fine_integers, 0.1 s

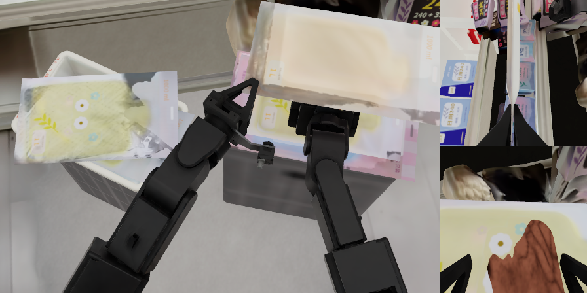R 614 -158 532, 82 -9 -56, -11 -99 0, 87. L 543 -2 725, 83 -56 3, 1 -4 -100, 1. Camera 109 37 1542, 37 1 -93, 3 -100 0
61378,-15769,53189,27233,-1496,14468,8688,54302,-209,72538,-8773,16034,-16719,137

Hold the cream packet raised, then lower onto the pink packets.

60427,-15821,53798,27212,-1477,14448,8802,54282,-217,72522,-8759,16024,-16725,0
